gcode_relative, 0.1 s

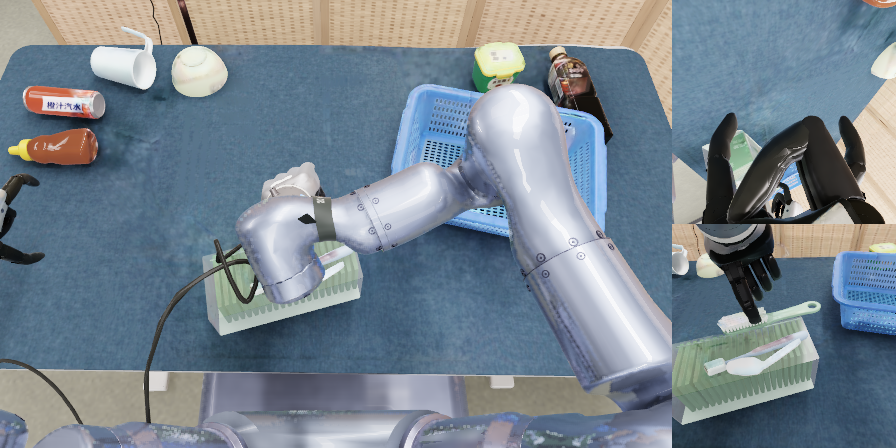R 326 47 138, -34 19 -92, 92 26 -28, 25, tips -28 98 110, -49 118 133, -46 76 90, -56 72 72, -63 75 50. L 348 435 158, 40 -53 -75, 89 5 45, 96, tips 30 74 132, 43 155 136, 39 78 82, 46 78 64, 56 80 46. Camera -2 -6 795, 47 -1 -88, -2 -100 0

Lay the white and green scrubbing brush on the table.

T1 G91 G1 X3.9 Y-5.9 Z0.6 A0.0 B0.0 C0.0 S15.3
